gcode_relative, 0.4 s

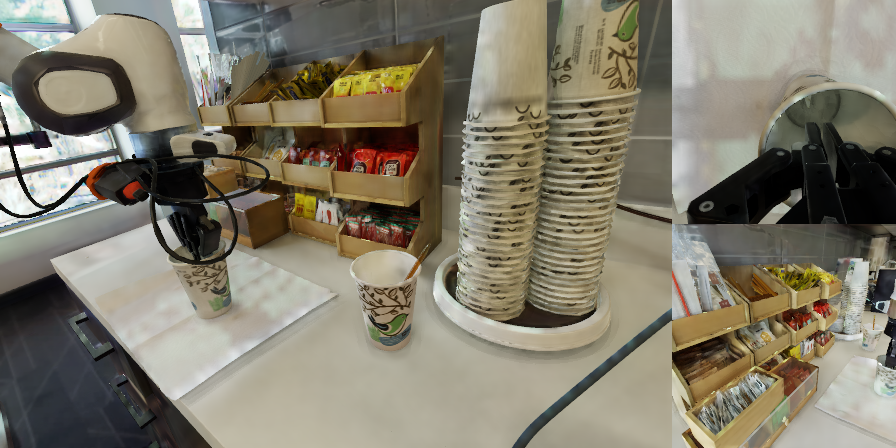R 407 -17 87, 0 -1 -100, 0 100 -1, 9. Camera 213 -511 335, 66 64 -39, 66 -74 -11

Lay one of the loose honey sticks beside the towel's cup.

G91 G1 X0.7 Y0.0 Z-0.2 A0.0 B0.0 C0.0 S9.7
